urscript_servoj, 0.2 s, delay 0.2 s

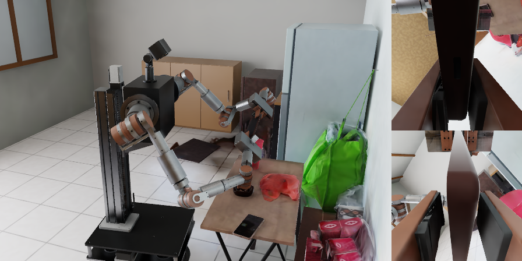R joints -59 74 57 -78 131 51 -47, 581 14 260, -2 98 21, 70 16 -70, 25. L joints -129 -71 107 -86 85 -75 9, 620 129 327, -7 -96 -26, 71 14 -69, 11. Torso joints 423. Base. Head 0 54. Camera 654 -1790 941, -18 92 -34, 98 19 0
servoj([-1.0373, 1.2897, 0.9961, -1.3604, 2.2870, 0.8927, -0.8219]) # right
rq_move(166) # right
servoj([-2.2522, -1.2337, 1.8751, -1.5065, 1.4812, -1.3047, 0.1658]) # left
rq_move(215) # left
set_torso([0.423])
set_base([0.000, 0.000, 0.0000])
set_head([0.0000, 0.9500])

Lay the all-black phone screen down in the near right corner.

servoj([-1.0375, 1.2839, 0.9971, -1.3777, 2.2579, 0.8684, -0.8509]) # right
rq_move(255) # right
servoj([-2.2529, -1.2391, 1.8692, -1.4925, 1.4710, -1.3139, 0.2294]) # left
rq_move(255) # left
set_head([0.0001, 0.9480])
